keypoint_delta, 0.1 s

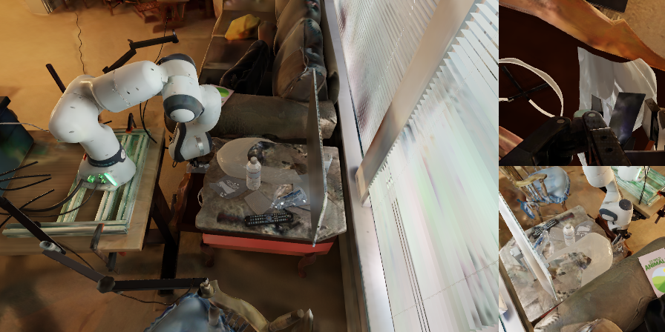R -291 1160 937, -14 99 6, -31 -10 94, 33. Camera 1112, 0 78 63, 100 0 0

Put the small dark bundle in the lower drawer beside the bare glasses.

R496547509500497531520504470
